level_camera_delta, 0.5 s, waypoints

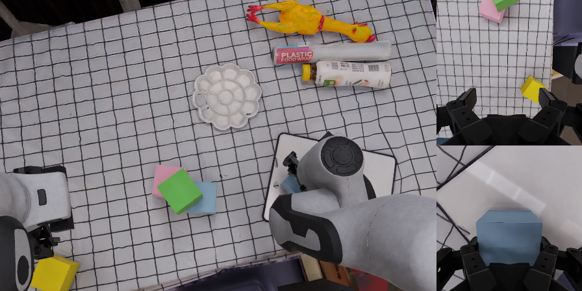R 201 1042 141, 0 100 0, 69 1 -73, 65. L -290 776 51, 0 100 1, 21 1 -98, 85. Camera 1096, 0 98 22, 100 0 0

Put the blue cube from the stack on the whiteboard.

R500501501500500500520
